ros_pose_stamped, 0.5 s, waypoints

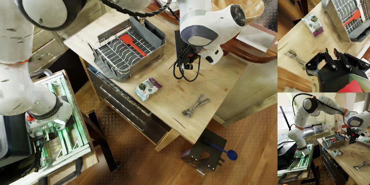R 643 -97 182, -8 34 -94, 42 86 28, 29. Camera 242 -420 777, 22 40 -89, 88 -47 0
pose: {position: {x: 0.6428, y: -0.0966, z: 0.1820}, orientation: {x: -0.207, y: -0.962, z: -0.161, w: 0.078}}
gripper: {position: 0.0286}

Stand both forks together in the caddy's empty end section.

pose: {position: {x: 0.6461, y: -0.2999, z: 0.0612}, orientation: {x: 0.088, y: -0.996, z: 0.002, w: 0.000}}
